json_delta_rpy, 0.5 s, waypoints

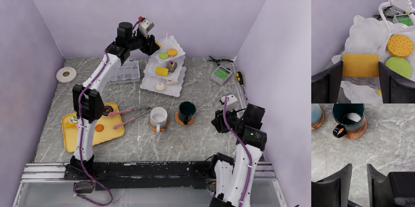R 180 -286 196, 72 36 -59, 45 -89 0, 27. L 558 -15 293, 58 -79 -20, -81 -59 1, 55. Camera -183 4 944, 52 -3 -86, -1 -100 2

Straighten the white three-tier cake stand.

{"right": {"position": {"x": -0.3, "y": 0.6, "z": -0.1}, "rotation": {"roll": -0.2, "pitch": 0.2, "yaw": 0.4}, "grip": 0.31}, "left": {"position": {"x": 2.4, "y": -4.7, "z": -3.5}, "rotation": {"roll": -0.1, "pitch": -0.7, "yaw": -0.7}, "grip": 0.50}}
